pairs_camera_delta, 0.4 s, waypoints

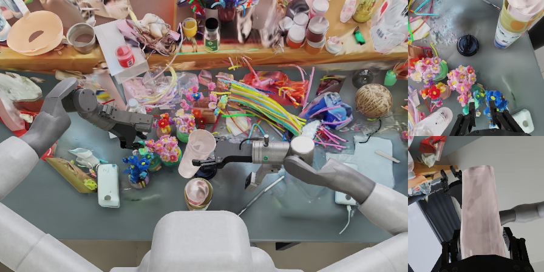R -12 40 983, -97 -2 22, -17 74 -66, 66. L -183 16 1124, 49 40 77, -18 92 -36, 22. Camera 1315, 0 -36 -93

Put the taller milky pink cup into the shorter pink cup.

R: position x=-6 y=+63 z=-4 rotation rx=+17.4 ry=+5.2 rz=-22.7 grip=-4 | L: position x=+0 y=+0 z=+0 grip=-1
